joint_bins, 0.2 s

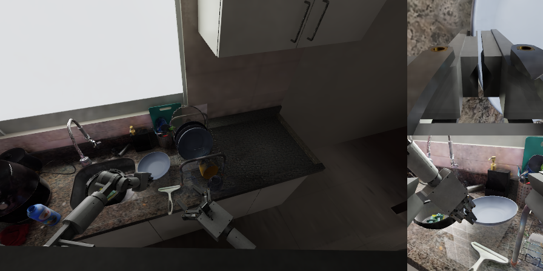R joints 87 -104 -124 -76 -149 9 142, 400 66 347, 67 73 -15, 74 -68 0, 73. L joints 70 107 -105 -56 -160 -41 78, 602 312 75, 51 -4 -86, 86 -6 51, 3. Torso joints 299. Base. Camera 106 -1 1043, 66 0 -75, 1 -100 1

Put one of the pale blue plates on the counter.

128 128 128 128 128 128 128 255 129 125 134 129 128 128 123 0 128 128 128 128
